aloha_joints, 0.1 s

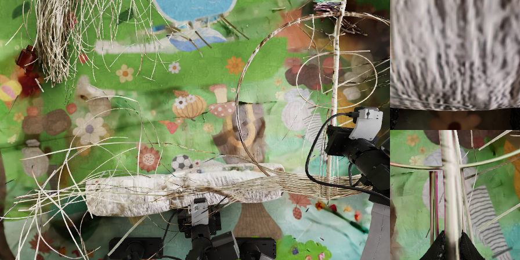R joints -26 113 105 -55 -9 -20, 446 -400 178, 47 -6 -88, -9 -100 2, 12. L joints -67 92 50 -43 -18 -73, 154 -20 34, 31 5 -95, 11 -99 -1, 94. Camera 447 -6 722, -1 0 -100, 0 -100 0
[-1.167, 1.608, 0.871, -0.748, -0.310, -1.274, 1.00, -0.462, 1.971, 1.830, -0.957, -0.155, -0.346, 0.13]

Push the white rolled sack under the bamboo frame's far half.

[-1.008, 1.667, 0.929, -0.677, -0.311, -1.070, 1.00, -0.463, 2.016, 1.854, -0.958, -0.183, -0.357, 0.00]
